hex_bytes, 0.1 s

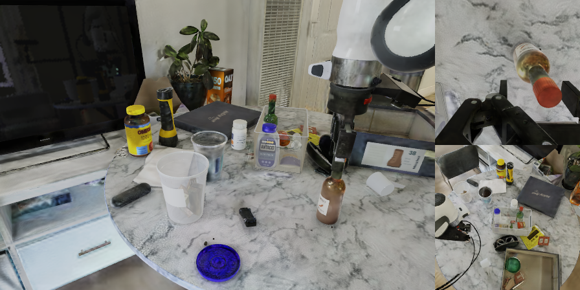R 258 304 533, 0 100 -1, -27 0 -96, 63. Camera 458, 0 45 89, 100 0 0

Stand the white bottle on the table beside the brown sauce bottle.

7FB7FD7FB8008008004BE
